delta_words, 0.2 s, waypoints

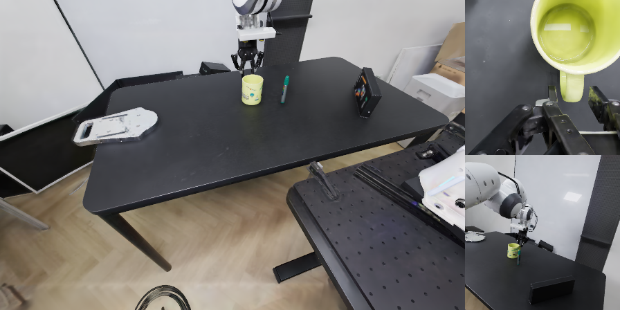R 60 379 823, 4 98 -19, -97 -1 -25, 39. Camera 457, -1 73 68, 100 2 0

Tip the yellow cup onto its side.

R left 2 down 18 away 4 cw 1 open 1
